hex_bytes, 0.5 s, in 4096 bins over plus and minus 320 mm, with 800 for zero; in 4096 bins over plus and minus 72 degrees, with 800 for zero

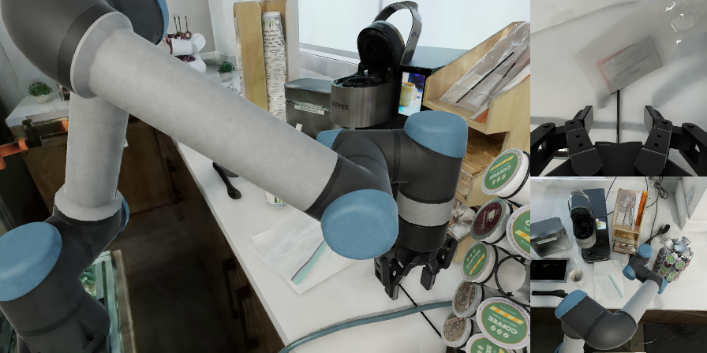R 211 463 412, 0 100 -1, 97 0 25, 58. Camera 488, -4 48 87, 100 8 0

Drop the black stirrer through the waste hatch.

7F67FF7FF7FF80980FD04
